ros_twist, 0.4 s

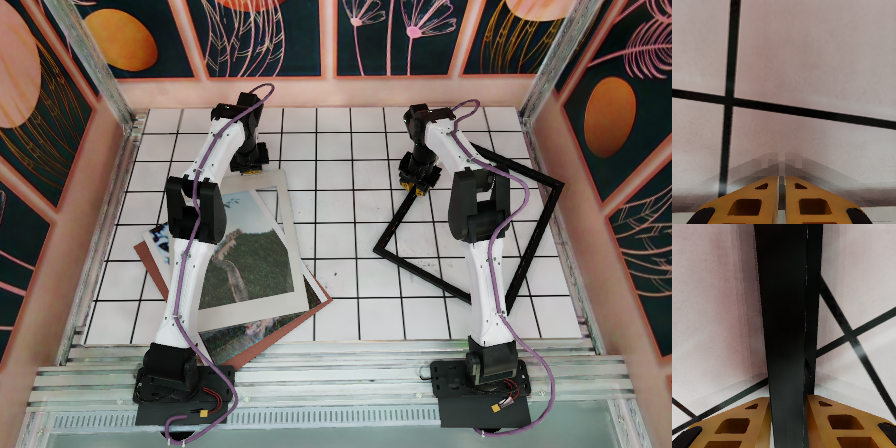R 470 -219 19, -2 1 -100, -54 -84 0, 16. L 545 207 13, 18 3 -98, 14 -99 0, 0. Camera -165 1 948, 50 -1 -87, -2 -100 0

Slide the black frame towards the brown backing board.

right_twist: {linear: {x: -0.052, y: 0.040, z: 0.011}, angular: {x: 0.00, y: 0.00, z: 0.28}}
right_gripper: {position: 0.000}
left_twist: {linear: {x: 0.019, y: 0.004, z: 0.009}, angular: {x: 0.00, y: -0.09, z: -0.02}}
left_gripper: {position: 0.000}
